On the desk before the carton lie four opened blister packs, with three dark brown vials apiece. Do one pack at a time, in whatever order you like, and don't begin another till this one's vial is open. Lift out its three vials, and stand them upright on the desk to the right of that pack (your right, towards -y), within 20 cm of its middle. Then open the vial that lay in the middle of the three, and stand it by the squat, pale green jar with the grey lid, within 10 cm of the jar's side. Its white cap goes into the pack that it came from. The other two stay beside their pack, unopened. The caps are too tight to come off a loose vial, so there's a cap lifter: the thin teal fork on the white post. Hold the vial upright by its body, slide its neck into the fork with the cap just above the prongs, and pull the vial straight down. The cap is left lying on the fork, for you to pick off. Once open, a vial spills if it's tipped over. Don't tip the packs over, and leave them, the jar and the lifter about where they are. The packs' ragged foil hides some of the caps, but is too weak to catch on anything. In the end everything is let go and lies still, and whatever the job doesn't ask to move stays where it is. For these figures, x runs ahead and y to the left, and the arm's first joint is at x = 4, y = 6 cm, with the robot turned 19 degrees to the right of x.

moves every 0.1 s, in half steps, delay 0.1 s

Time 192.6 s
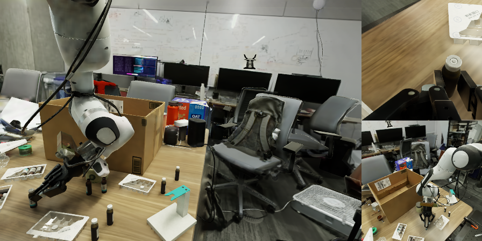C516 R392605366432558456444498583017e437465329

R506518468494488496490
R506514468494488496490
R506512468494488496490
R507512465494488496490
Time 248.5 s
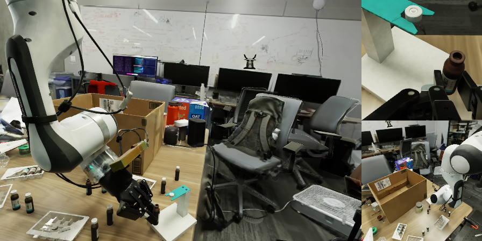C516 R485600351578561484480499402017e417452322

R408434490503490496490
R411446496501492497490
R411458500501494497490
R411464505499494498490
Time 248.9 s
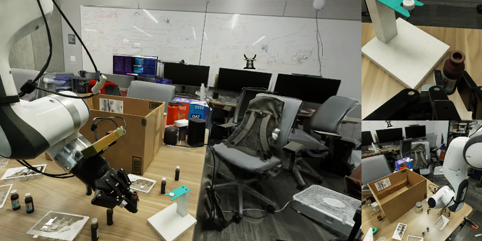C516 R471591351579561491488501401017e413443313

R407472511499494498490
R407478515497494499490
R409482519497494499490
R410488525497494499490
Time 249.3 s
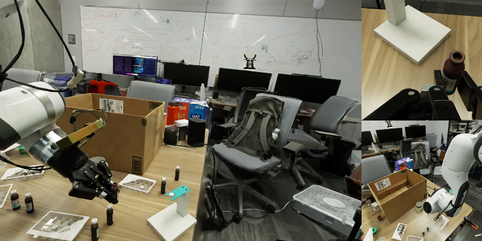C516 R457587353579561495493502400017e409440308

R411492533495494498490
R414496539495494498490
R415504545495494498490
R415512549495494498490
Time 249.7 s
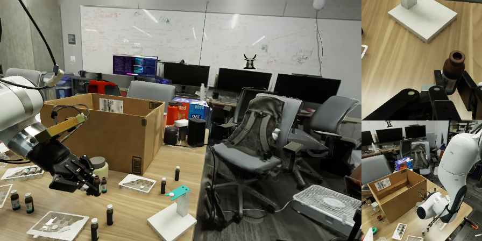C516 R443585357579561499497503400017e405440307

R418520550494494496490
R420530556492492497490
R422540559492492497490
R425544560492494497490
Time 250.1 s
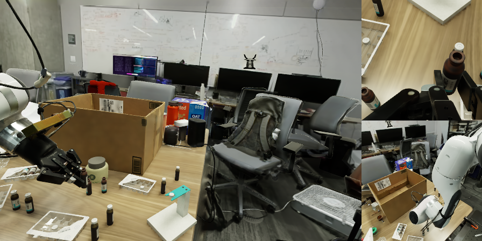C516 R431586365579561504502504400017e400442308

R431552564493494495490
R433558567493494495490
R437564567493492495490
R447572569491492496490
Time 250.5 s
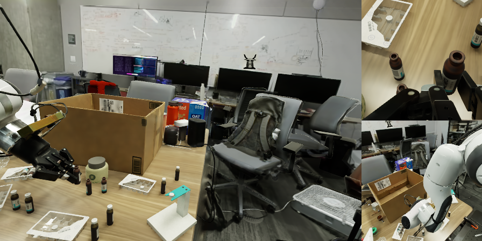C516 R422590373579561508507504400017e395448313

R458574568491494496490
R468572561493494495490
R473566554494496496490
R479562535494496496490e478566540
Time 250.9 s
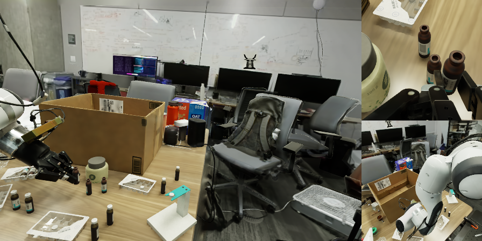C516 R416597382579561511511503401017e391456319

R487558522494498496490
R490548512494498496490
R496542509494500496490
R499540507
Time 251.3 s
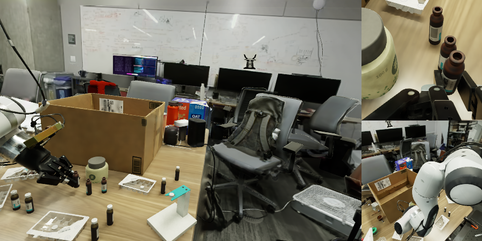C516 R414603385579561511512502401017e389461322

R499536507
R498536505
R498534505
R498534505
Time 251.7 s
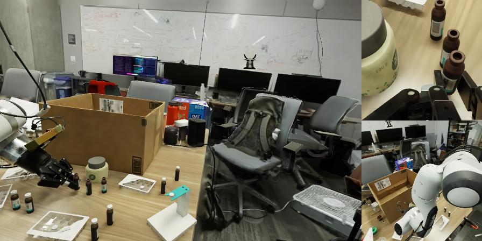C516 R414605386579560511512502401017e389463324

R499536503
R499536503
R499534503
R497530504
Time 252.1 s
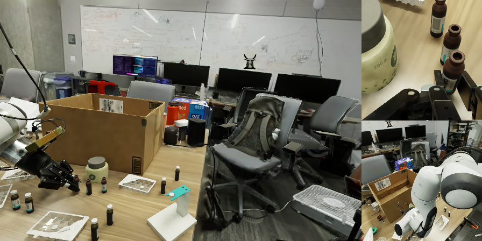C516 R414607385579560511512501401017e388465324

R497526504
R497524504
R497522504
R499520503
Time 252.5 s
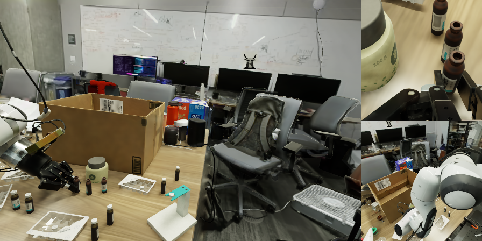C516 R414608386579560510512501401017e388466325

R499516503
R500508500
R499508498
R497508495
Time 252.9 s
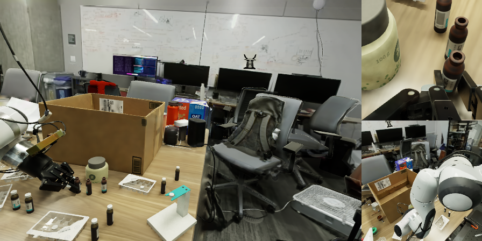C516 R414609387580559510512501401017e388468326

R497508495
R498506496499500503515
R498504496499500503515
R498502496499500503515
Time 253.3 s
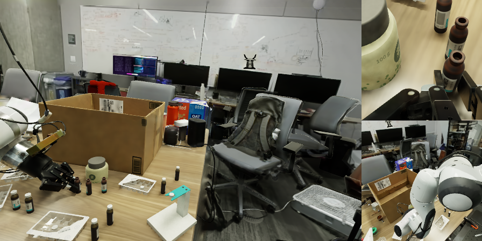C516 R414610387580559510512501401020e388468326

R500496500499500503509
R482478500
R463460498
R463430494501504506500
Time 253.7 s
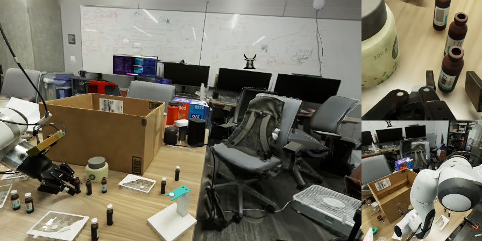C516 R413611386580560510512500401032e388468326

R474402488502508508500
R509366482505514515500
R539344471506518521500
R544372467503514519500
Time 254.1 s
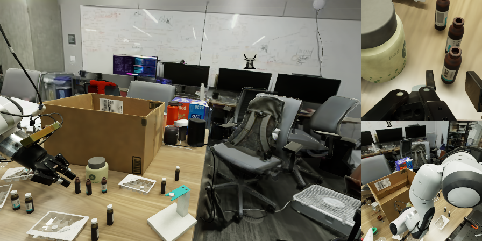C516 R409602388577563508507504400032e390462323

R563374457504516522500
R571382449504518527500
R585382442507522532500
R599378439508524534500
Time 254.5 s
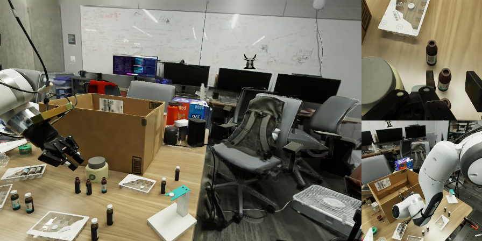C516 R418585386572569502497507400032e400447314

R599392439510520533494
R590408439509518531494
R579426438508516530495
R547450447506510521500
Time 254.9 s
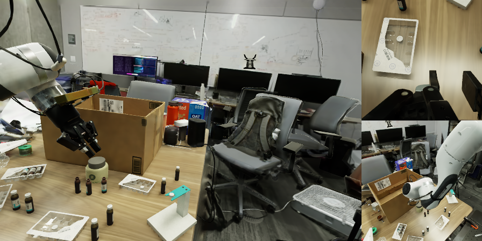C516 R434571382562579497483510402026e411436302

R546458450506510521500
R550464453506510521500
R563462453508512525500
R552468461506508521500
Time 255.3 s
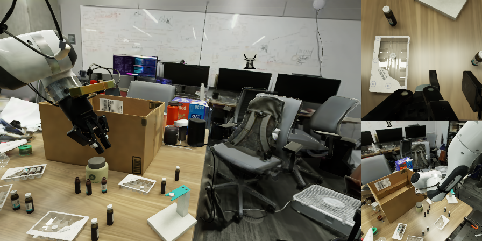C516 R444566377555583495475511404026e417431294

R555470459509510522500
R558474455509512522500
R566478453508514525500
R550480462508510521500
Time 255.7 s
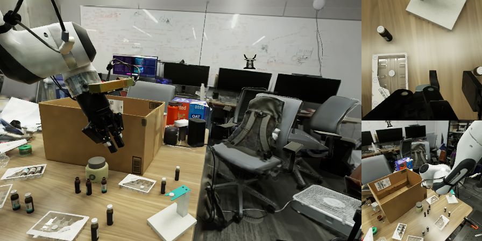C516 R455563374547588493467511406026e421429288

R553486462509510522500
R555492462510512524500
R564496459511514526500
R549496464508510521500
